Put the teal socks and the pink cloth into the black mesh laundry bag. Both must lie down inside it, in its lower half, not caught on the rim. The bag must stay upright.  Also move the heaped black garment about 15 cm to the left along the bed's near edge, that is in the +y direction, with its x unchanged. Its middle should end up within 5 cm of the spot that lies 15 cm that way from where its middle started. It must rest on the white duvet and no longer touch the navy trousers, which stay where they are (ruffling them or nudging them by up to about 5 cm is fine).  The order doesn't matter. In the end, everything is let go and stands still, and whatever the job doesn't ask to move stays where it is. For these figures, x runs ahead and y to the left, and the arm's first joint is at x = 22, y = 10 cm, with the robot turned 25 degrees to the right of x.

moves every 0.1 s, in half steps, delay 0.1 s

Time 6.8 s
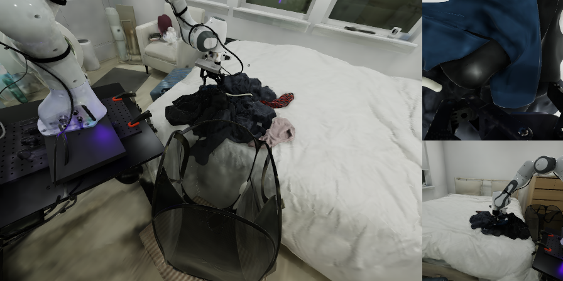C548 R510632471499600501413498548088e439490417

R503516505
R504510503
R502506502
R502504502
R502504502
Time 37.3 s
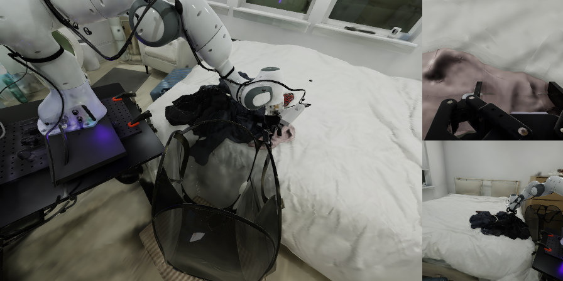C548 R591643379536591481431512429088e464533384

R500506502
R500504502
R498504502
R498504502
R498502502
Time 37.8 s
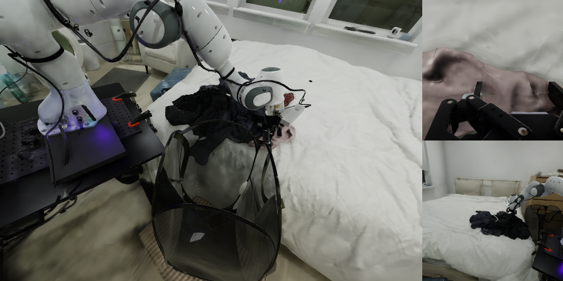C548 R591644379535591480431511429088e464534384

hold
hold
hold
hold
hold
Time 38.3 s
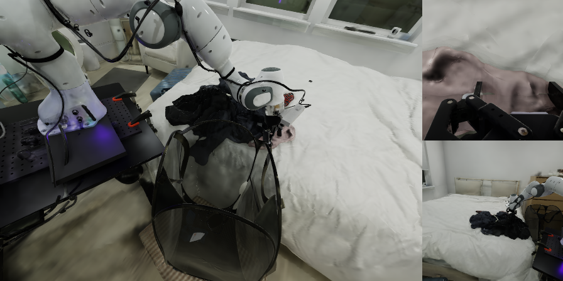C548 R591644379535592481431511428088e464534384

hold
hold
R498502502498500500460
R498502502498500500460
R497502504500500500460
R497504505500500500460
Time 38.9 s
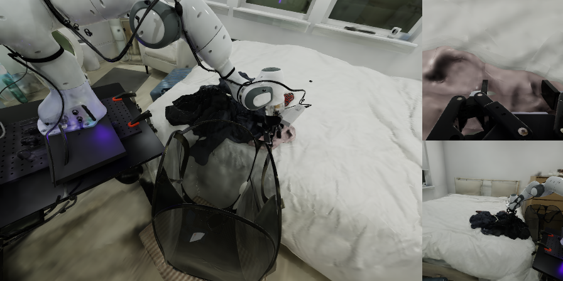C548 R591644379535592480431511428070e464534384

R500498500500500498460
R500496500500500498460
R500496500500500498460
hold
hold
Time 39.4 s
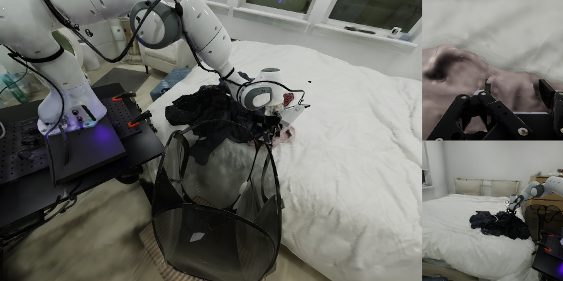C548 R591645379535592481431511428066e464534385

hold
hold
R504480489498502498490
R509462477497502495490
R517454455493500493490
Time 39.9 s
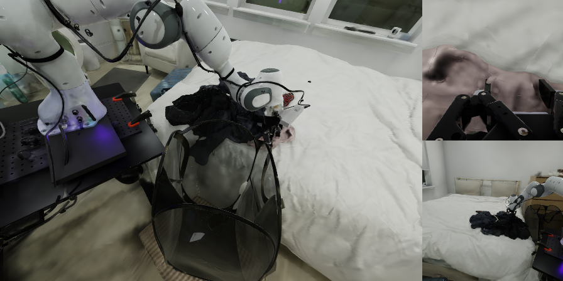C548 R591645379536591481431512428066e464534384

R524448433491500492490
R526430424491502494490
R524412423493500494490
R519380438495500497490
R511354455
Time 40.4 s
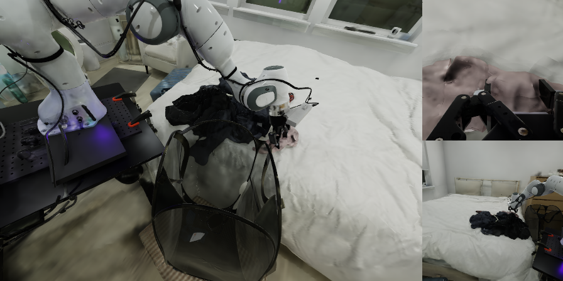C548 R596636370540589478431514429066e464530382

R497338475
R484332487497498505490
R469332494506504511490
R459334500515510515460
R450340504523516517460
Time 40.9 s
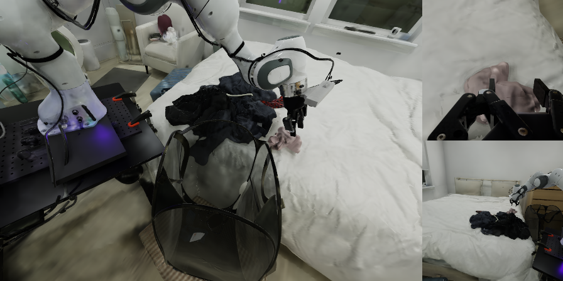C548 R599609367543588477430516431052e461513380

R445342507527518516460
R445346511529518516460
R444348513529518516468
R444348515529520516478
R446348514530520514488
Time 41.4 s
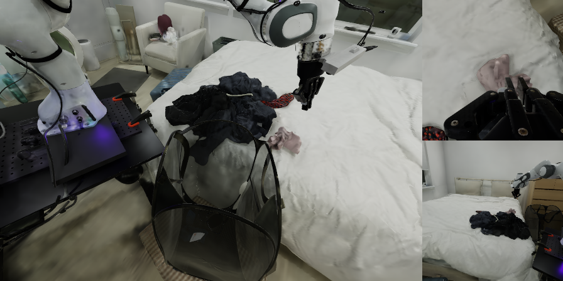C548 R594580369535593487420522444007e455496377

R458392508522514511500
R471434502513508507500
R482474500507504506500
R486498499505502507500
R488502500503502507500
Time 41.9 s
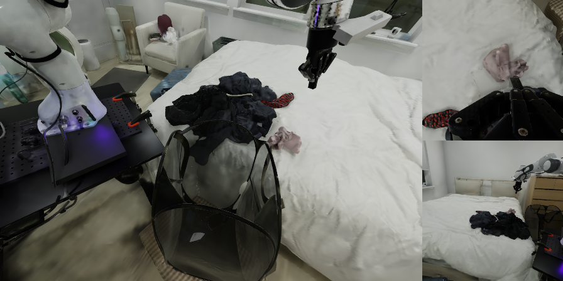C548 R589564370531595494416525452000e450487376

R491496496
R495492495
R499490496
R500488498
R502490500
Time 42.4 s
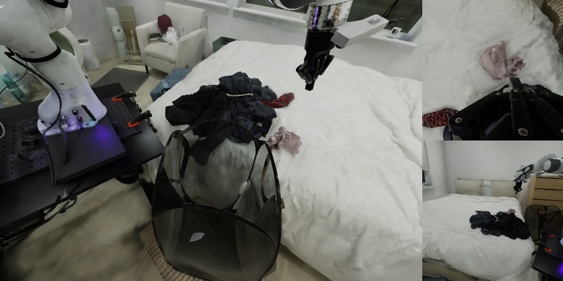C548 R587565370528596495415523453000e450487375

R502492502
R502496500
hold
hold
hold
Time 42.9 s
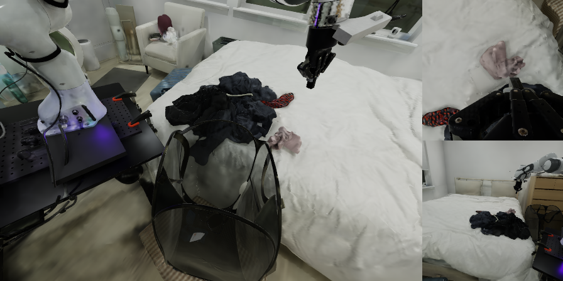C548 R587564370528596495415523453000e450487375

hold
R499532504505514497514
R496562507509528496512
R496562507509524496509
R496580507509530494512
R496588509509536494512
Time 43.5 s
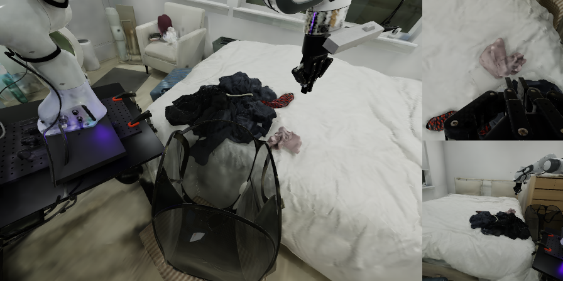C548 R587570371528596497411525463013e450488375

R496568507507528493512
R496574509507532493514
R496580509510536492512
R497564505506530493509
R497574505508532491513
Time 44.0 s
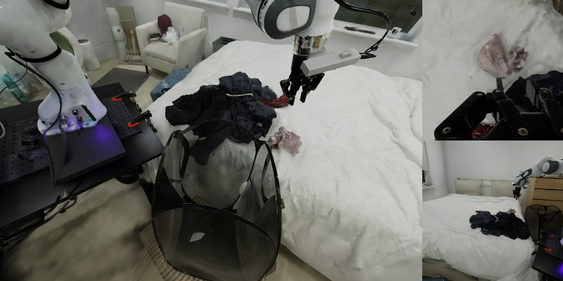C548 R585583373529596498405528484038e451490376

R496582507508536491513
R497564504506528493512
R495574505506532493514
R494580507508536491512
R497562504506530491509
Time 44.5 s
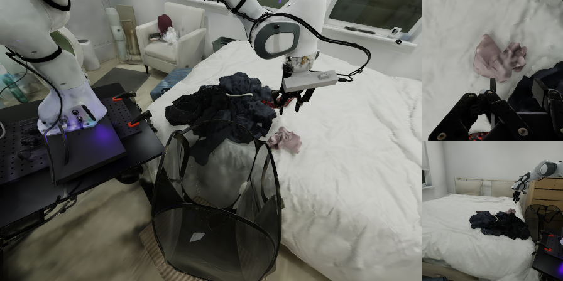C548 R584595375530595498405530504058e453494378

R497568504506530491512
R497564504506528493512
R497562504506528493509
R498546502504520493500
R500540500502518492513
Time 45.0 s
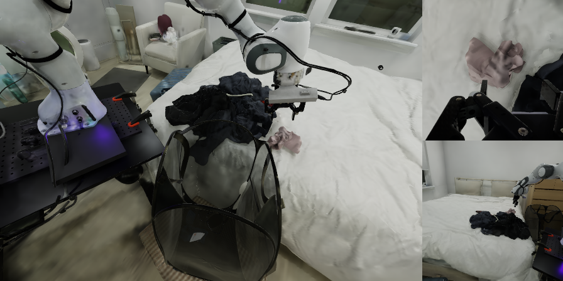C548 R583607376531595498408530524075e456498380

R500534498501516494513
R498532498501516494513
R500530498501514494500
R500530498499512494500
R500528498499510494500
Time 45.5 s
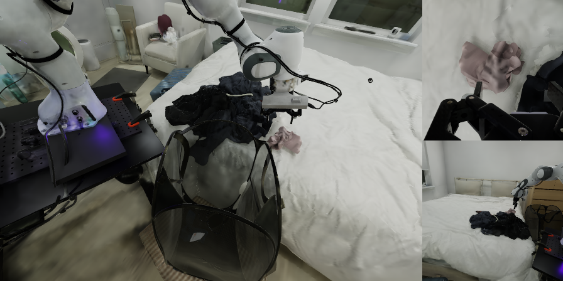C548 R582612377531595498411530534088e457500381

R500526498499510494500
R500526498499510494500
R501520496497508493500
R501516496497504493500
R501510496497502495500
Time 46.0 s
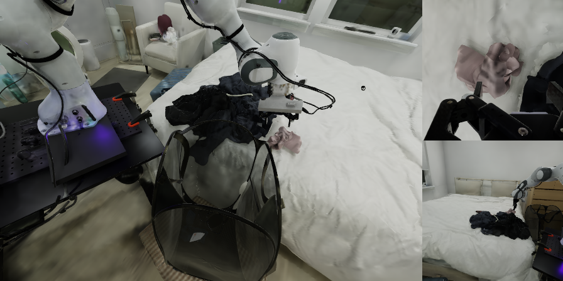C548 R582616378532595498413530539088e458502382

R501506496497502495500
R501506496495502495500
R501506496495500495500
R498506498
R498506498
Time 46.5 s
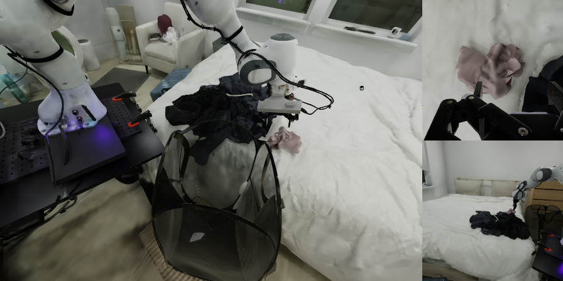C548 R583617377533594497414532540088e458502382

R498502498
hold
hold
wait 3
R517514487509510506500
R534530474516520509500
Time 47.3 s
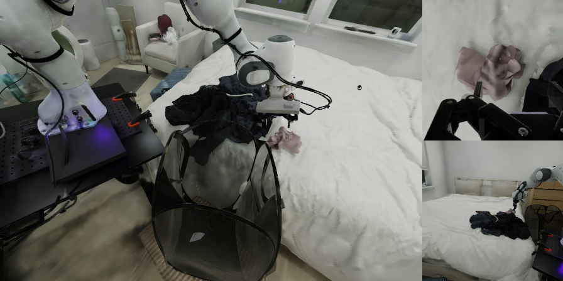C548 R582617377534594496414533540088e458503383

R542548472516520509500
R550558474515516507500
R544552486511510504500
R539550500509506504500
R533544507508502502500
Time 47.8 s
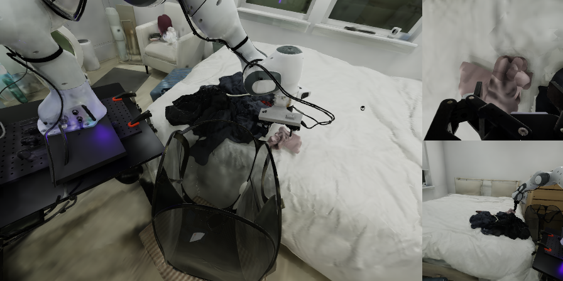C548 R586624372530595498417527550088e461512380

R531538508508502502500
R525526507506500501500
R522524502506500501500
R520520502506500501500
R518520502505500503500
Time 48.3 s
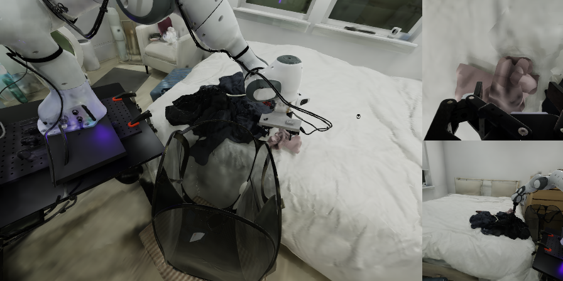C548 R589630373530595498418527550088e463519380

R516522501505502503500
R516522501505502503500
R516522499506500501500
R515516499
R513510498
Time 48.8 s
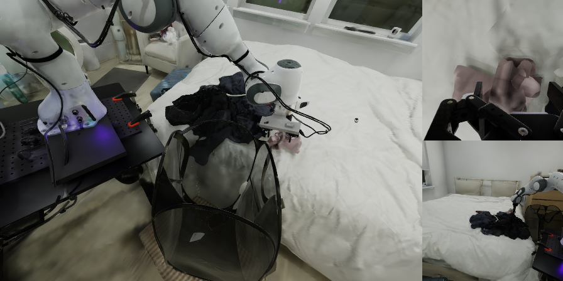C548 R590633373530595499418527550088e463523379

R513506498
R512502500
R510502500
R508500500
R508500500
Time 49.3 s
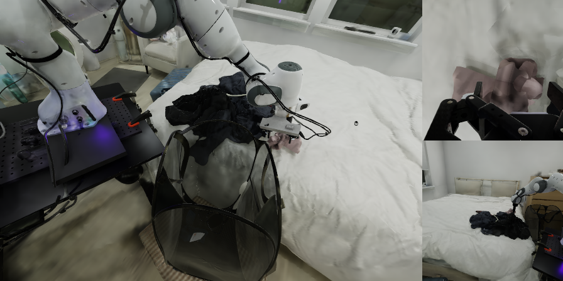C548 R591634373530596500418525551088e464526379

R506498501
R504498503
hold
hold
hold
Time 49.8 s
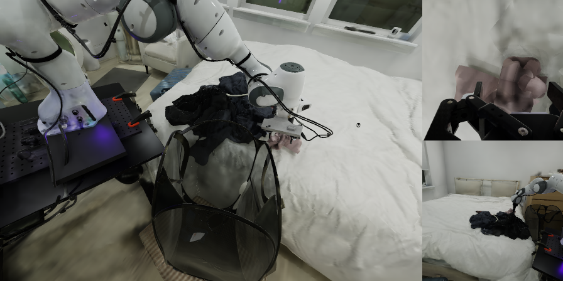C548 R592634373530595501418525551088e464528378

hold
hold
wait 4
R496500499500502502460
R496500499500502502460
R498500500500502502460
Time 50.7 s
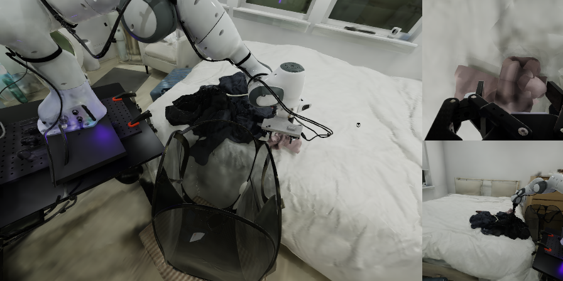C548 R592634373529596501418525551079e464528378

R498498498500502500460
R500498498500502500460
R501498494498502500460
R501498494498502500460
R501498494498502500460
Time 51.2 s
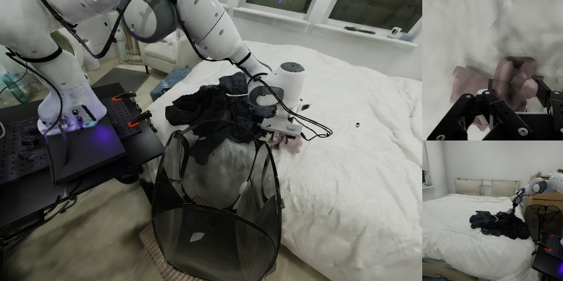C548 R591635374529596501417524551059e464528378

R501498494
R501498496
R501498496
R501498496
R501498496
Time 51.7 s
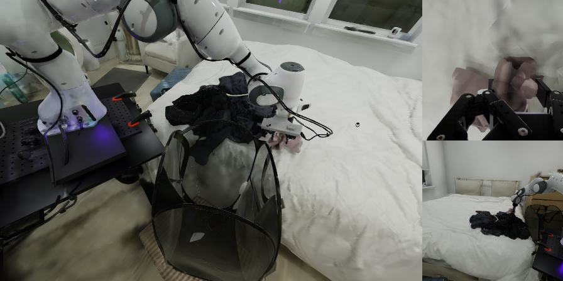C548 R591634373529596501418524551058e464527378

hold
hold
hold
R500502498500500498460
R500502498500500498460
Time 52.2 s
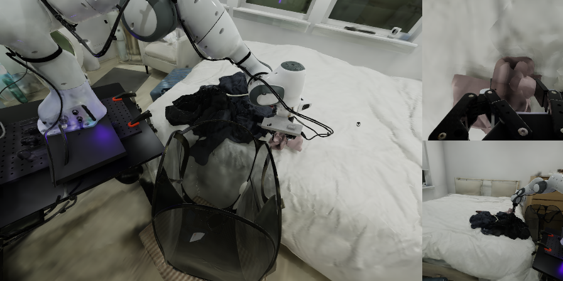C548 R591634373529596500418524551053e464527378

R500506500500500498460
R500506500500500498460
R500506500500500498460
R500506500500500498526
R500506500500500498526
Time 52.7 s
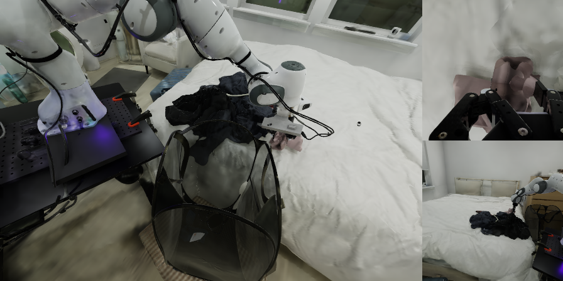C548 R591634373529596500418524551052e464527378

R500506500500500498526
R498506502502498500517
R498504508502498500508
R500500508
R500500510
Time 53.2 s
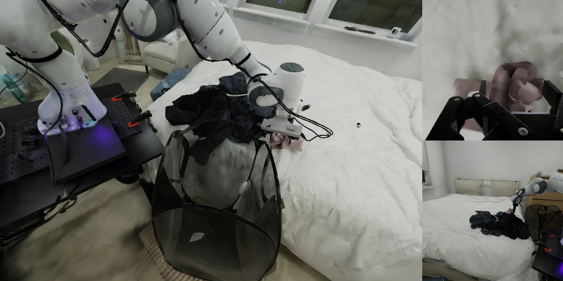C548 R591634372529596500418525552077e464527378

R500498508
R501498506
hold
hold
hold
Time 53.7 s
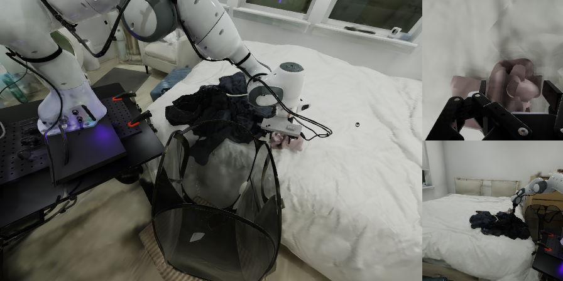C548 R591634373529596501418525551077e464527378

R500502498
R502506498
R502510498500500498500
R502514498
R502514498499500496460
R502512498498500498460
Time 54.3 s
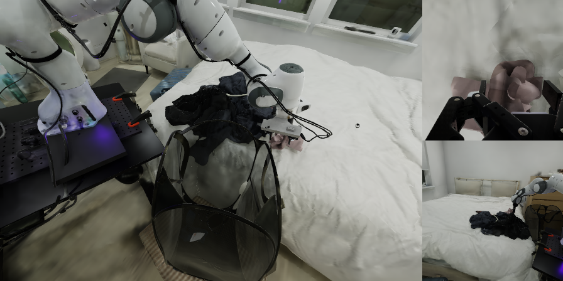C548 R592635373530595501418525551075e464528377

R500510500500500498460
R500506500500500500460
R500506500500500500460
R500506500500500500460
R500506500500500500460
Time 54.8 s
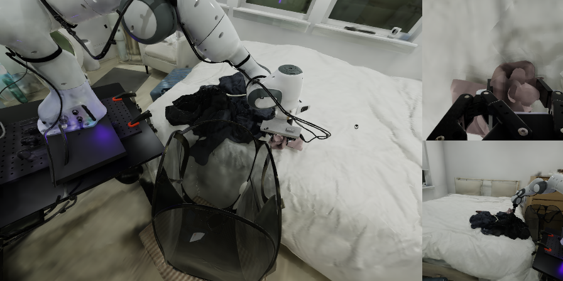C548 R592636372531595501418526551061e464528377

R500506500
R500506500
R500506500
R500506500
R500506500
R500504500
R500504500
R500504500
R500504500
R500504500
R500504500
R500504500
R500504500
R500504500
R500504500
R500504500
R500504500
R500490500
R498476502
R496464501498500502490
R495450503
R491430504
R487410505497500504490
R478392506496498507490
R470380508496498509460
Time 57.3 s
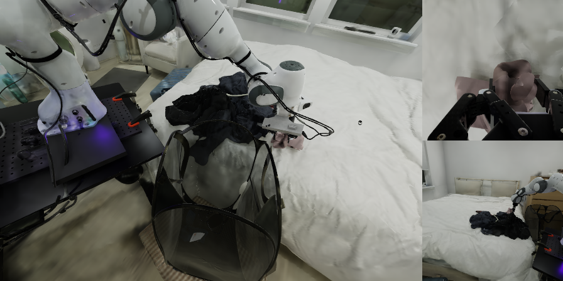C548 R593631373532595501418527551055e463525378

R460376508496500511460
R454374507496500511460
R448374506495500513460
R444376503493500513490
R449404498494502511490
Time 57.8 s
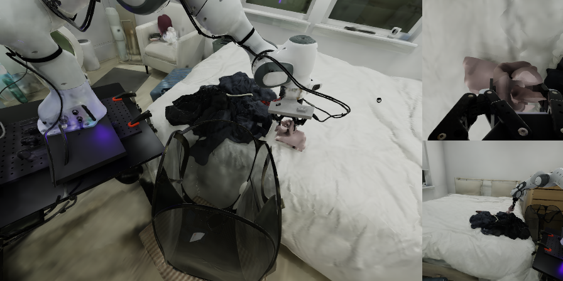C548 R592614376530595502417526549055e461513379

R454432497494504511490
R460458496496504509490
R465472493496504509490
R469474494496504507490
R473470492496504507490
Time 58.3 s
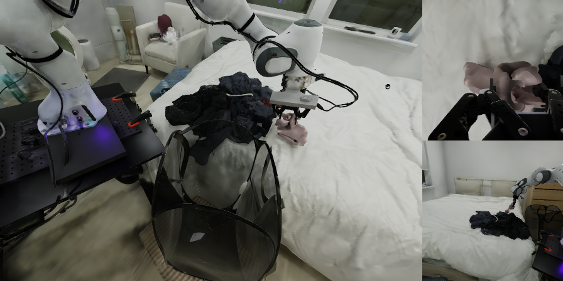C548 R589608376528596501416524548054e459506379

R476468495497506505490
R484470499
R489478502
R494490501
hold
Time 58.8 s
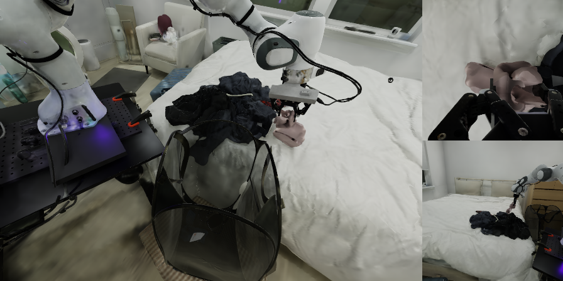C548 R586603376525597499416523550054e457502380

R502508498
R506508499
R508506500
R510504500
R510504500
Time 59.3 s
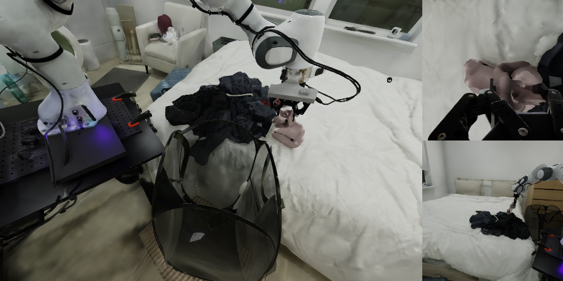C548 R585603375525597499416522550054e457501380

R510504500
R510504500
R510504500
R510504500
R510502500
R508500500
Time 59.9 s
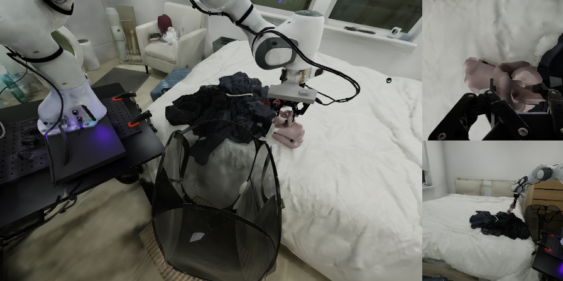C548 R585604375525597498416522550054e457501380

R508500500
R506498499
R502498500
hold
hold
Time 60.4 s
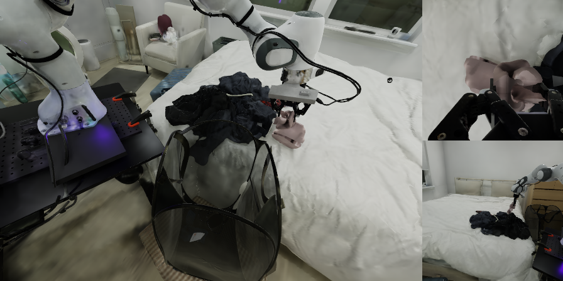C548 R586604375526597498416523550054e457502380

hold
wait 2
R491452494
R484404487501498504490
R473360482501498506490
R461330480502498511490
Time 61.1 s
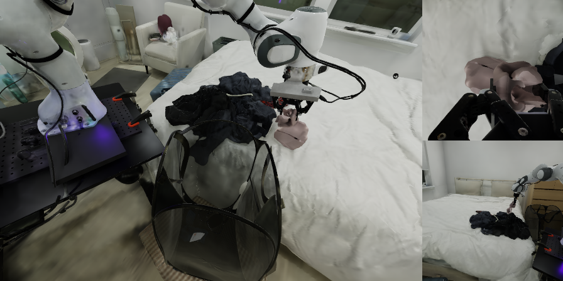C548 R587599374527596498417524550054e456500380

R453320480502498511490
R449324481502496513490
R445334481502496513490
R445342481502494513490
R439350471502494513490
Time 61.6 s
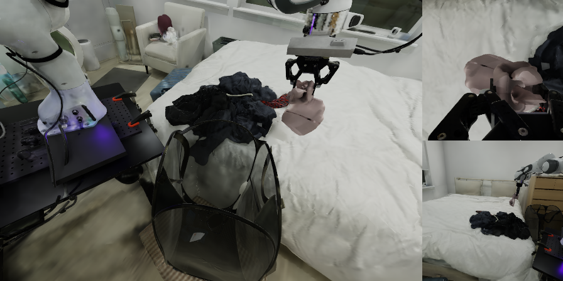C548 R583567370523597499416520551054e449487377

R430356463502494513490
R415368448502494513490
R403378437502494513490
R399408436502494513490
R397434442502494511490
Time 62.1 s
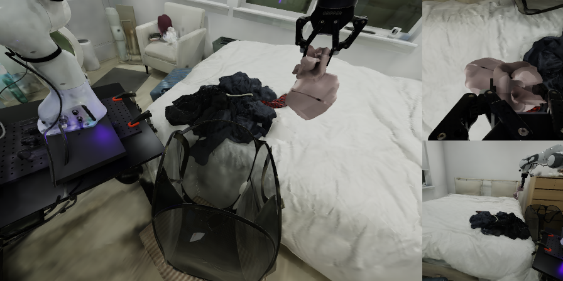C548 R573541360518598499415516550054e441477374

R398458449502494511490
R413478468502494511490
R409486467502494511490
R403492464502494509490
R395492456504494509490
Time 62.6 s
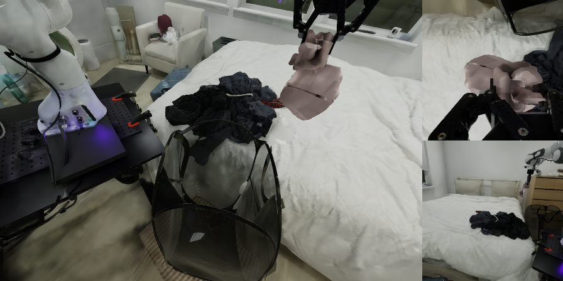C548 R562532349515599498415514550054e433470371

R405494464505494507490
R404494462505494507490
R401498464505494507490
R396502458505494507490
R408502469503494507490
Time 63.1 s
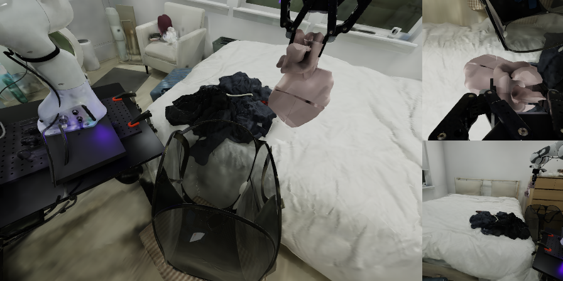C548 R550531338512599499414511550054e426465369

R407502467503494505490
R403502464503494505490
R398504459505494505490
R411504467505496503490
R411512467504496503490
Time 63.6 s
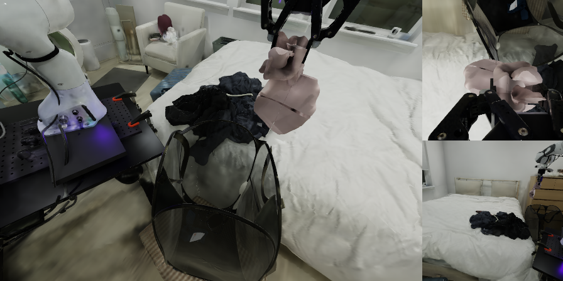C548 R537531328509600499414508550054e418461368

R411520467503494505490
R408526463503494505490
R422524472504494503490
R428540475504494501490
R433554478504494503490
